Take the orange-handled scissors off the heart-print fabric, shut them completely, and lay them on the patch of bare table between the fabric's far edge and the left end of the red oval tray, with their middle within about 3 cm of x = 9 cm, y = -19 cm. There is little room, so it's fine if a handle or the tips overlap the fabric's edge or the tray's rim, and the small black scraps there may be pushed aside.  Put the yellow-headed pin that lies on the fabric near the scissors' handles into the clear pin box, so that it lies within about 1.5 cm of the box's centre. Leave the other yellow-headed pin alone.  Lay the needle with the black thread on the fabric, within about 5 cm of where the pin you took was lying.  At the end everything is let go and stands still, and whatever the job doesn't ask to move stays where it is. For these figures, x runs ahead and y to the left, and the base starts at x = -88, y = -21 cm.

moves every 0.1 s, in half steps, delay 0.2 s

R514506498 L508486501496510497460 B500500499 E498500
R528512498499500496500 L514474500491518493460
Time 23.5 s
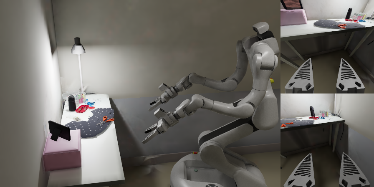C519 R519705757424563513514496599119e665651720 L511709635423564509514502599119e650651606 E500530

R556524497499500492500 L525446493480532486460
R578536494499500490500 L535428491474546483460
R596546494498500488500 L534412480469552482460
R602550495498500488500 L535408475469552480478
R604550493498500488500 L530402468467552482494
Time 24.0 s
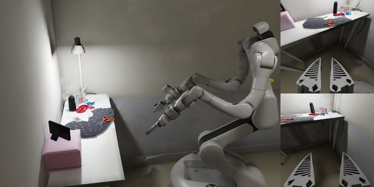C519 R530710756427567513514496599119e673652719 L518698638436574521542511590034e640642592 E500530

R606550492498500486500 L543394460461560477500e373208361
R606550492498500486500 L550378435452566474500e380182398
R604548493498500488500 L536358403451562476500e406190443
R604550491498500488500 L531348413457562477500e431222485
R606548490498500486500 L534340433459564477500e449250515
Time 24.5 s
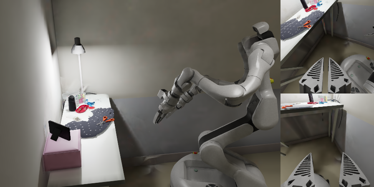C519 R555721755434574512514496599119e690653718 L529684642461588528580517558020e616603570 E500530

R604546493498500486500 L533332443459568477500e460272537
R604546493498500488500 L535328455459570477500e471292556
R590542493499500490500 L530338466463566479500e480322563
R576534492499500492500 L520354479468560484500e491348570
R552522495499500494500 L496392501481540496500
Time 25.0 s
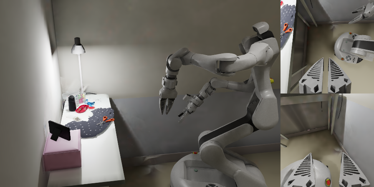C519 R579732753442580512513495599119e706650716 L540662634492599513599506510020e605562574 E500530

R536514497 L495436509490524499500
R516506500 L501470506496510499500
R506502501 L493480507
L499496504
hold
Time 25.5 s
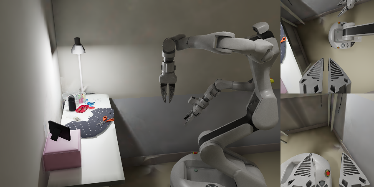C519 R589736752445582512513495599119e713648715 L541644633501600501599500484020e603541585 E500530

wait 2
B505499500
B510498500
B515498500
B519497500
B520496500
B521495500
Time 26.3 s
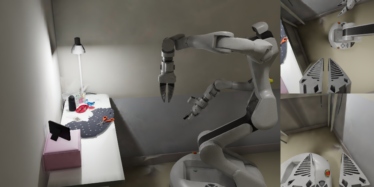C519 R588736753444582512513495599119e712648715 L539644633501600501599500484020e602541585 E500530

B521495500
B521495500
B521495500
B521495500
B521495500
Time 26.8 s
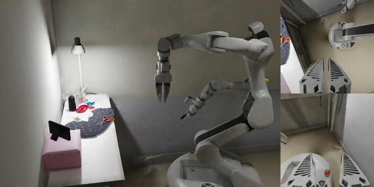C519 R582736754444582512513495599119e706648717 L533644635501600501599500484020e596541587 E500530

B521495500
B522495500
B522495500
B522496500
B522496500
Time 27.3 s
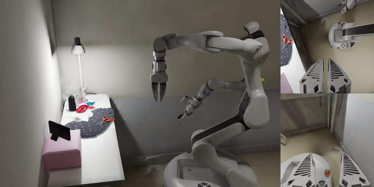C519 R576736756444582512513495599119e700648719 L528644637501600501599500484020e590541589 E500530

B521496500
B521495500
B521495500
B521495500
B521495500
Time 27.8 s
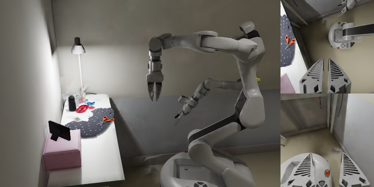C519 R570736758444582512513495599119e694648721 L522644639501600501599500484020e584541591 E500530

B521495500
B521495500
B521495500
B522495500
B522495500
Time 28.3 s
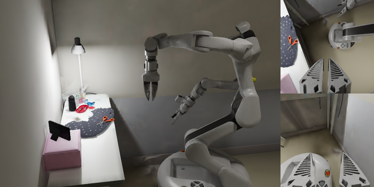C519 R564736760444582512513495599119e689648722 L516644641501600501599500484020e578541592 E500530

B522495500
B522495500
B521495500
B521495500
B521495500
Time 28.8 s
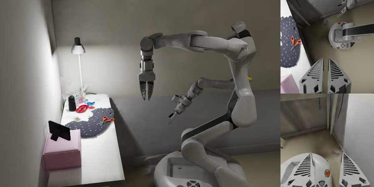C519 R558736762444582512513495599119e682648724 L510644642501600501599500484020e572541594 E500530

B521496500
B521496500
B521496500
B521495500
B521495500
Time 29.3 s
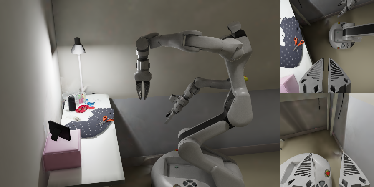C519 R552736764444582512513495599119e677648726 L504644644501600501599500484020e566541596 E500530

B522495500
B522495500
B522495500
B522495500
B521495500
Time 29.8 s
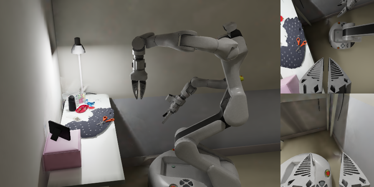C519 R546736765444582512513495599119e671648728 L498644646501600501599500484020e561541598 E500530

B521495500
B521495500
B521495500
B521495500
B521495500
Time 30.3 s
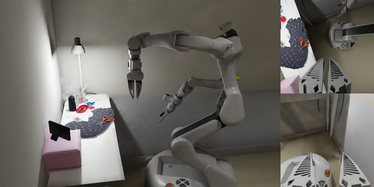C519 R540736767444582512513495599119e665648730 L492644648501600501599500484020e555541600 E500530

B521495500
B521495500
B522495500
B522496500
B522496500
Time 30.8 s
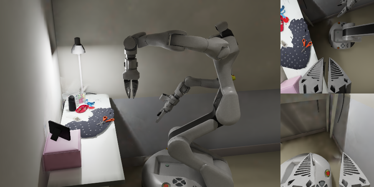C519 R535736769444582512513495599119e659648732 L486644650501600501599500484020e549541602 E500530

B522496500
B521495500
B521495500
B521495500
B521495500
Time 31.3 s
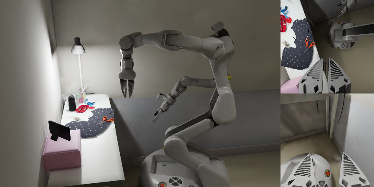C519 R528736771444582512513495599119e653648733 L480644651501600501599500484020e543541603 E500530

B521495500
B521495500
B521495500
B521495500
B522495500
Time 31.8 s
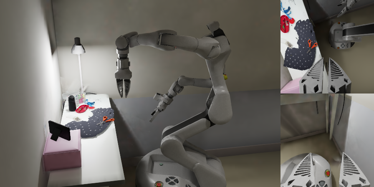C519 R523736773444582512513495599119e647648735 L474644653501600501599500484020e537541605 E500530

B522495500
B522495500
B521495500
B521495500
B521495500
